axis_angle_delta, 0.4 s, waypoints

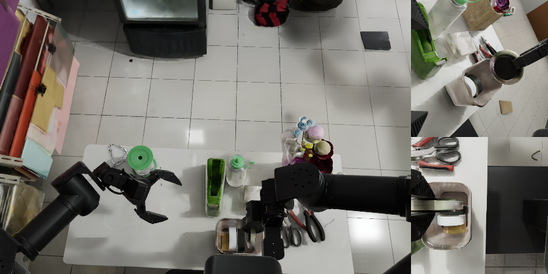R 239 -69 238, -9 5 -99, -1 100 5, 22. L 316 165 210, -9 -78 -62, -88 35 -32, 108. Camera 70 51 1262, 41 3 -91, 3 -100 -2

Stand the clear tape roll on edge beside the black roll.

right position: -0.4 -1.1 -0.2; rotation: -0.81 0.52 -0.27 3.7; gripper: 0.8
left position: 0.0 0.0 0.0; rotation: 0.01 -0.87 -0.49 0.1
